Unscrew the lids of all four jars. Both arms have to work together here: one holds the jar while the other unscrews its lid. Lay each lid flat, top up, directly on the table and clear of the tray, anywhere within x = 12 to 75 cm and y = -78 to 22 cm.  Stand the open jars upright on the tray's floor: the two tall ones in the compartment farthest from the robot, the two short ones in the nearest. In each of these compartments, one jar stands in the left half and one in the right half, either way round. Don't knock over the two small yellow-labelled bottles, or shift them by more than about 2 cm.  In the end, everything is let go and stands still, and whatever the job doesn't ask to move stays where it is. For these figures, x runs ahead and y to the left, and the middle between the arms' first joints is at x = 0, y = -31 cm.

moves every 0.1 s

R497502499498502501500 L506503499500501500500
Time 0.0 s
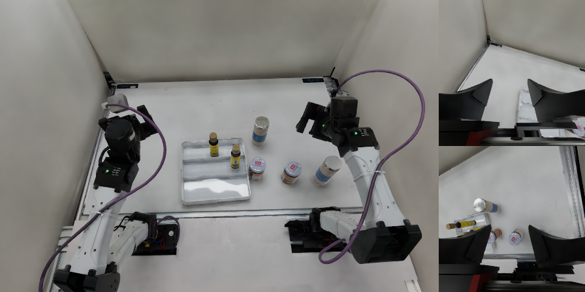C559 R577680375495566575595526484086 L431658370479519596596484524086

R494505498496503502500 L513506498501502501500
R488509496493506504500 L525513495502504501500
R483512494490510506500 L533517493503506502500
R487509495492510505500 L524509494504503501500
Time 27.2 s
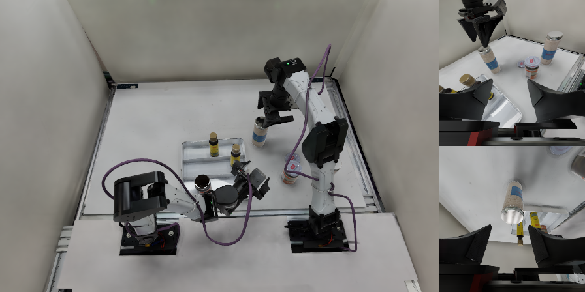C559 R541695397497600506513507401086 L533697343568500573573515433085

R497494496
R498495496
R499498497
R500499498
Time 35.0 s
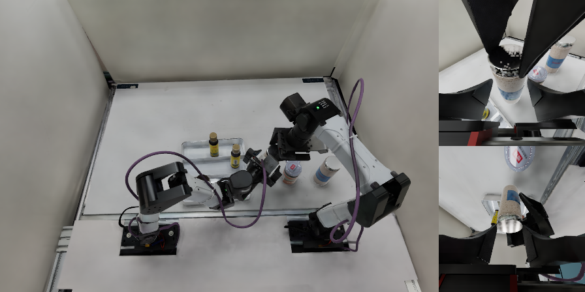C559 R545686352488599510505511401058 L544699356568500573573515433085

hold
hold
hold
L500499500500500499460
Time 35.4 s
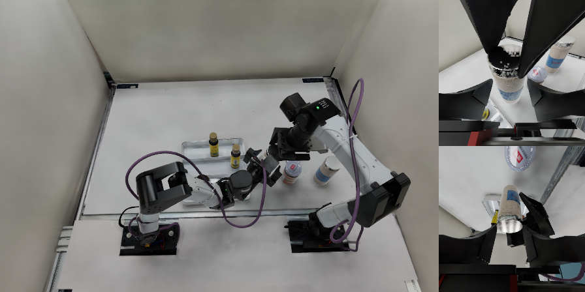C559 R545686352488599510505511401058 L544699356568500573572516433080

L500499500500500499460
L500499500500500499460
L499499501500499499460
L499499501500499499460
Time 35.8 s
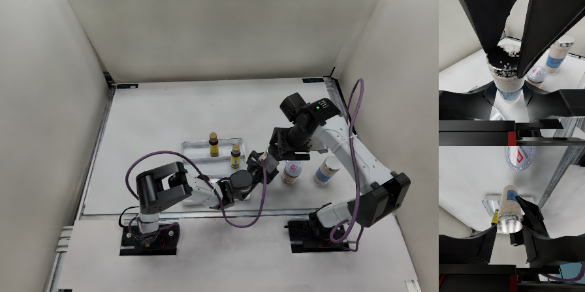C559 R545686353488599510505511401058 L544699356569500573572516432059

L499499501500499499460
R500500500501487498490
R500500500503474497490
R500500499506452494490
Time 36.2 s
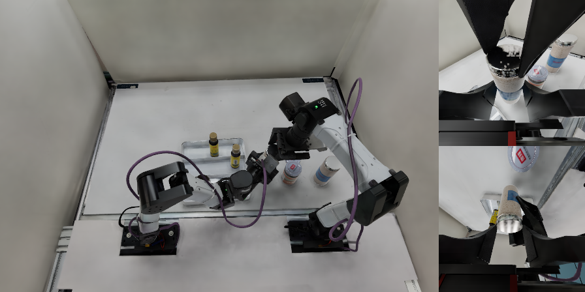C559 R545687353488599509514511402058 L544701356567501574573516433059

R501497498508435492490 L501496499
R501494497511422491490 L501494498
R502494496511416490490 L502493498
R503494496512415490490 L503493497
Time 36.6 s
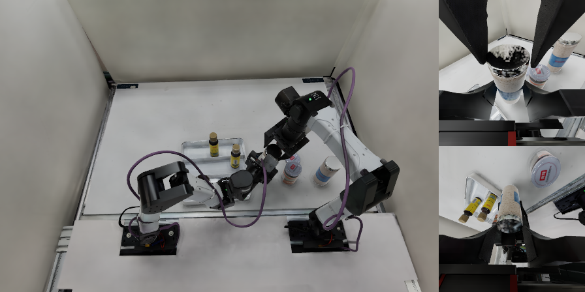C559 R545688354488599509572515432057 L543701357567502575574516434059

R502494496512415490490 L502493497
R502494496510427492490 L502493497
R502494497508438493490 L502493498
R502491497505459496490 L502494499
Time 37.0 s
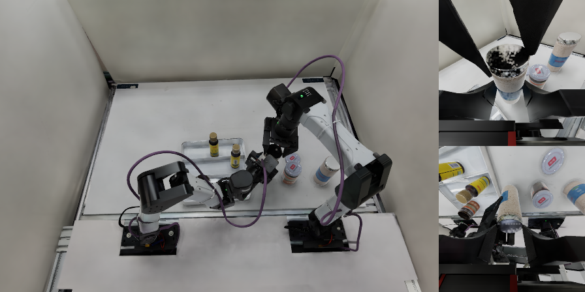C559 R545688354489599510599512492057 L544701357567502574573516434059

R502489497503475498490 L501494499
R502485497502487499490 L500494500
R501483497502492500490 L500494500
R500483498501495500490 L499494501
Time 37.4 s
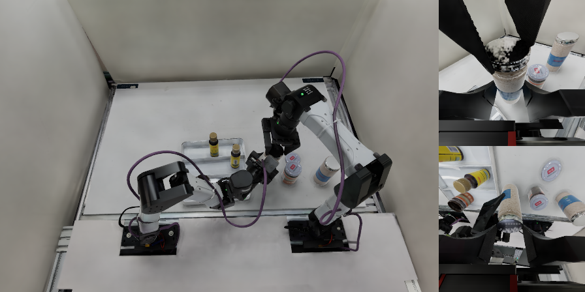C559 R545685354488599511599511507057 L544701356568502573572516433059

R500486498501496500490 L499494501
R501488496499497499490 L498494501
R502488494498498499490 L499495501
R502486494 L499495501
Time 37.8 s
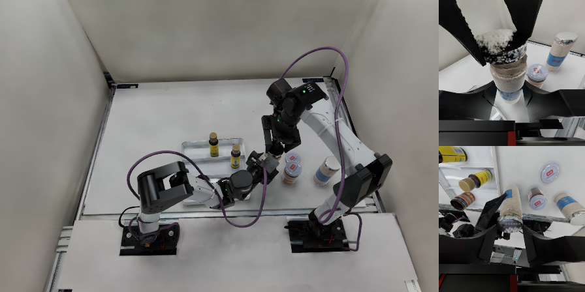C559 R545682354488599511599512508057 L544701356568502573572516432059

R502488494 L498495502
R502492494 L498495502
R502495494 L499495501
R501495495 L499496501
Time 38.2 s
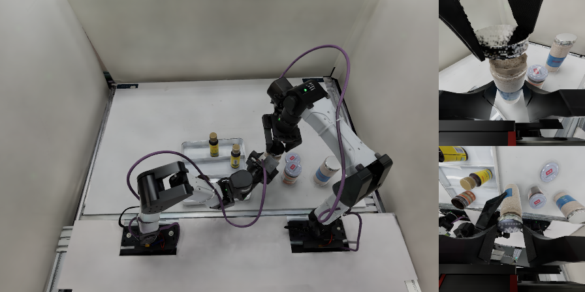C559 R545681354488599511599511508057 L544700356568501573572516432059

R501495496 L499497501
R501495496 L499499501
R501496497
R500497497
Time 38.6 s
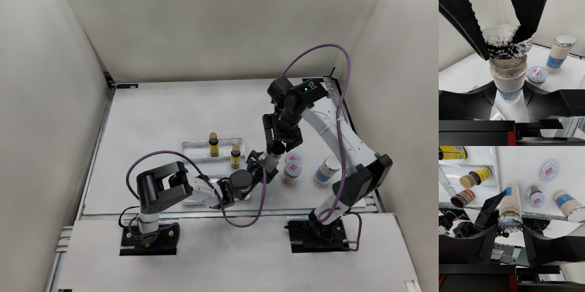C559 R546680353488599510599511509057 L544700356568500573572515433059

R500499498
hold
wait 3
R506498499502500500490
R514496497503500501490
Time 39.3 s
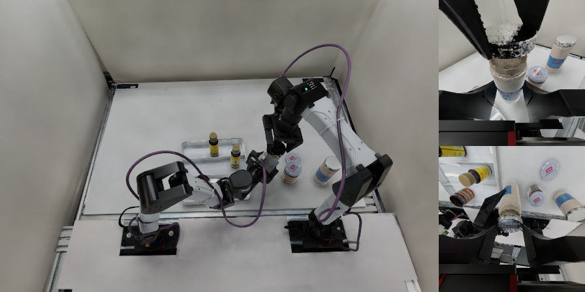C559 R546680353488599510599511510057 L544700357568500573573515433059

R528495495505501502490 L499494503
R541493493506502503490 L498488507
R538496493506502502490 L498487507
R535502499505500502490 L496478513501502500490
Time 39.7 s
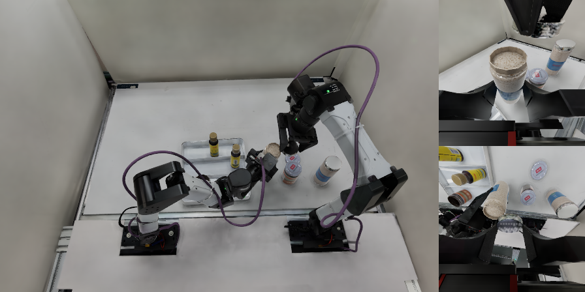C559 R556677351486598516599513507057 L543696357567498574573515434059

R532510504503499501490 L494472519
R528514507 L496474518501503501490
R524517514 L495470520501504501490
R516519518503498500490 L496470520501506501490
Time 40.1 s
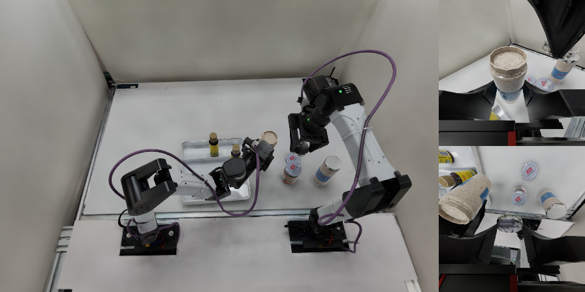C559 R565680353486598515599513506057 L539687364566495575575513435059

R514522521 L494471522501506503490
R511520519 L496479517501506503490
R508525525500500499490 L494480518501506503490
R504531530498501499490 L492482518500507503490
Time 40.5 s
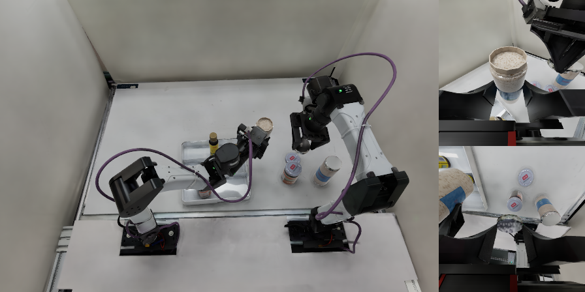C559 R568684358486598516599513507057 L535678371567493574574513434059

R503538536497501498490 L488480523500507504490
R504532529 L490482520500506503490
R501532528499502498490 L487481519501506502490
R499532529499502497490 L485484518500507502490
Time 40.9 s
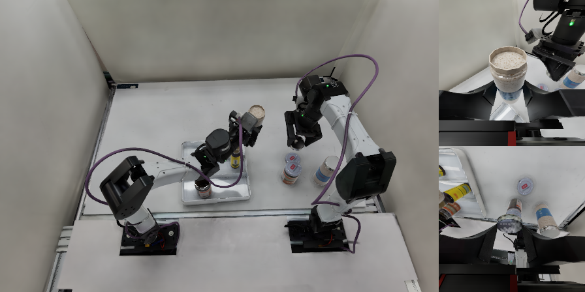C559 R567693367487599511599512507057 L528672379568493573574514434059

R497537532498502496490 L480487522500508502490
R498533527498503497490 L484489518500507502490
R494531527500503496490 L482489518500506502490
R491528528501503496490 L482490515499508501490
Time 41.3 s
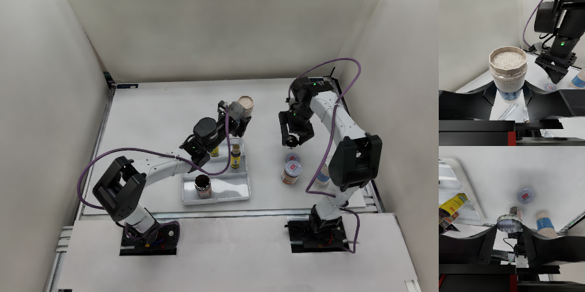C559 R565703373489599506599511507057 L519670387568493573573515433059

R488532531500503495490 L477490517499508501490
R491527527500504496490 L481491514499507501490
R490525528502504495490 L478494514499506501490
R488524527503504495490 L478497512498508501490
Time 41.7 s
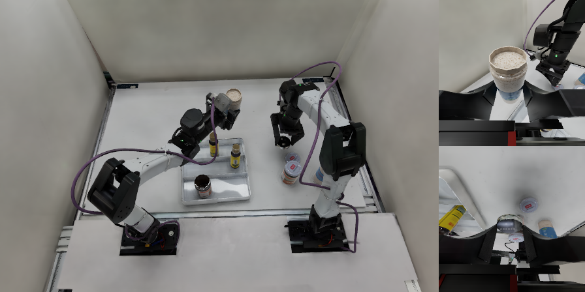C559 R560713379492600501599508507057 L510668393569494572572515432059

R484527530502504495490 L473499513497508501490
R487524525502504496490 L478499510497507501490
R489523522502504496490 L475503508497507501490
R491519520502504495490 L475508505496508501490
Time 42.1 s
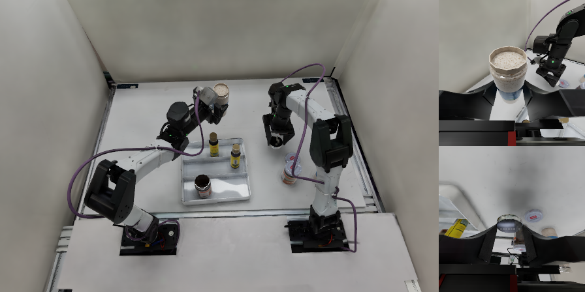C559 R555721384495600499600505507057 L499667399570494571571515431059

R488520522503504495490 L470512505495509501490
R491517519503504496490 L475513503495507501490
R494515514502504496490 L474521499494507501490
R497511512502504496490 L476527493493508502490
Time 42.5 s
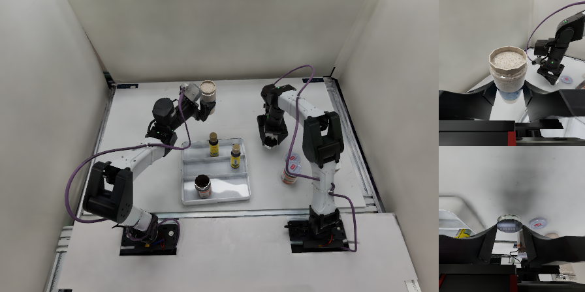C559 R551726388497600498600503506057 L488669402571495570570514430059

R497509514503504496490 L472530490492509501490
R498507510503503497490 L470531486492508501490
R500505507502503497490 L472532481493508500490
R503502506503503497490 L479532476493509500490
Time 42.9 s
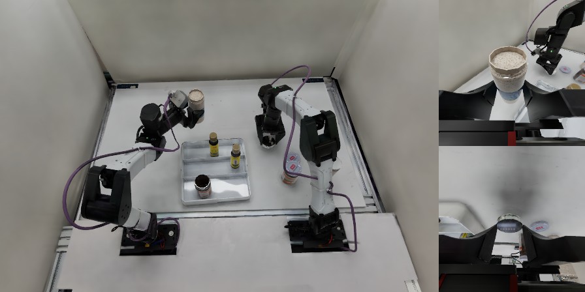C559 R549728389498600498600503506057 L477677399573500568568510427059

R504501506503503497490 L487534471493510499490
R504501506503503497490 L492536468493509499490
R504501506502503498490 L495537467493508499490
R503501505502502498490 L498529473493507499490
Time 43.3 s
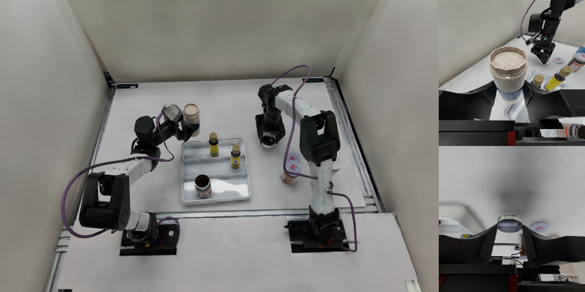C559 R550728390499600499600501505057 L473687390576504565565506424059

R502501504 L500526479494506499490
R502501503 L501523483495505499490
L502525483495505499490
L503526484494505499490
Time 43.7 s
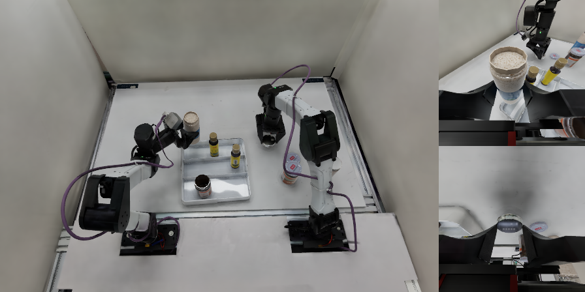C559 R550729391500600500600500504057 L473692386578504563563504422059

L503522487494504499490
L502518490495504499490
L502518493495503499490
L502520494495503499490
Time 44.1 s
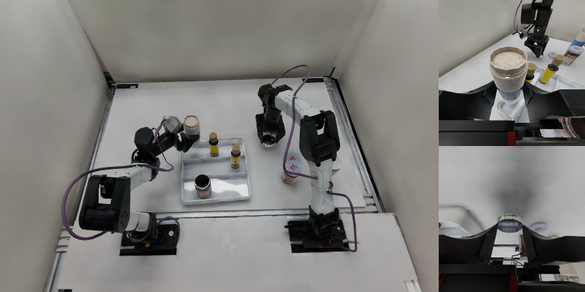C559 R550729391500600500600500504057 L473693384578503562562505422059

L502523495494503499490
L502526496493503499490
L502529497492503500490
L502526496492503500490
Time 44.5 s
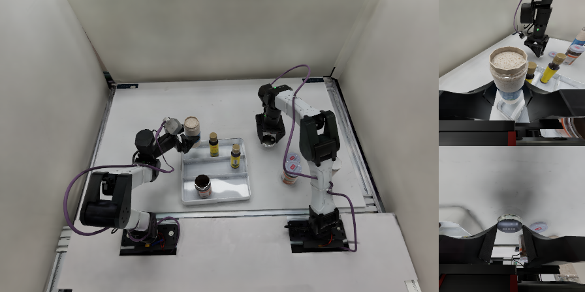C559 R550729391500600500600500504057 L473695384578502562562505422059

L501522496492503500490
L501520496493503500490
L501520496493502500490
L501520496492502500490
